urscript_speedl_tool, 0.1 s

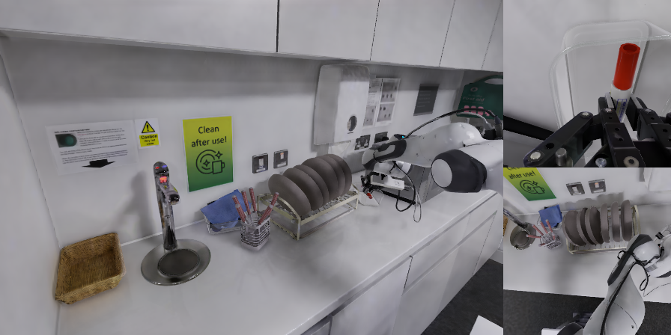R 582 509 1111, -8 90 43, -97 -16 16, 19. Camera 555, 0 33 94, 100 0 0

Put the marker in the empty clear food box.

speedl(in_tool([0.000, -0.002, 0.005, 0.00, -0.02, 0.00]), a=5)
rq_move(255)
